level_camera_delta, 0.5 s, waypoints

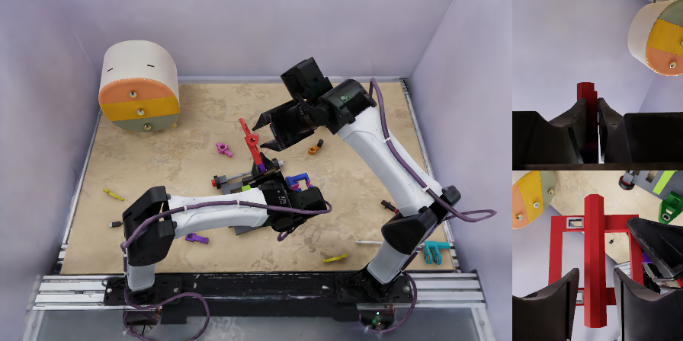R 20 646 453, -41 84 36, 43 53 -73, 37. L 14 736 439, -18 42 89, -91 28 -32, 12. Camera 966, 0 87 49, 100 0 0

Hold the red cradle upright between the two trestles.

R505493501500500502499 L500501500500500499488
